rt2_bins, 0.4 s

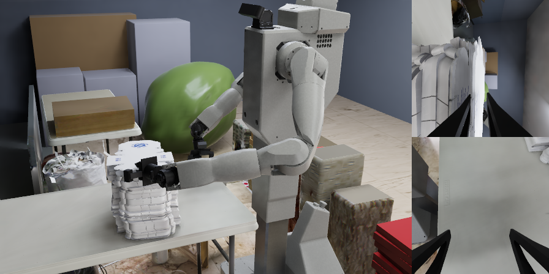R 268 -264 83, 10 70 -71, 99 -16 -2, 84. L 670 129 313, 31 -94 -15, -2 -16 99, 22. Camera 969 1695 1009, -32 -88 -34, -94 35 0

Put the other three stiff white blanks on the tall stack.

0 128 128 128 128 128 128 18 128 126 132 177 117 127 157
